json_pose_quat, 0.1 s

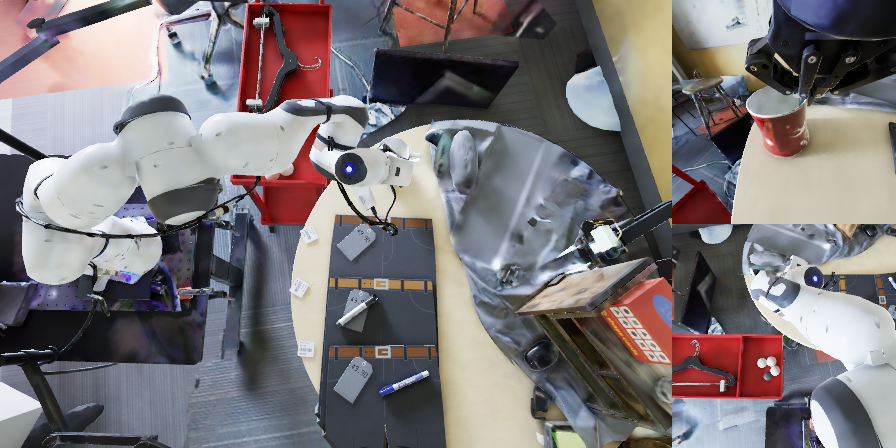R 742 242 86, 45 36 -82, 49 -86 -11, 6. Camera 559 -212 1197, 0 24 -97, 100 0 0
{"arm": {"position": [0.742, 0.242, 0.086], "rotation": [0.127, -0.925, -0.230, -0.275], "gripper": 0.006}}

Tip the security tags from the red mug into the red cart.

{"arm": {"position": [0.744, 0.240, 0.084], "rotation": [0.124, -0.925, -0.229, -0.275], "gripper": 0.000}}
